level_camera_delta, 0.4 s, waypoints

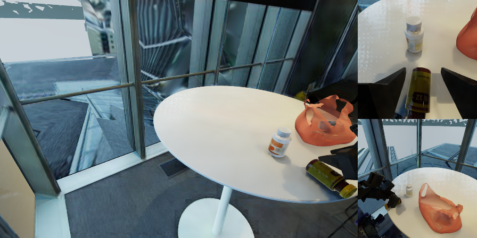R 432 313 370, -36 64 68, 89 1 46, 60. Camera 395, 2 49 87, 100 -4 0

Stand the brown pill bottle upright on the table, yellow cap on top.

R501486501449520480501
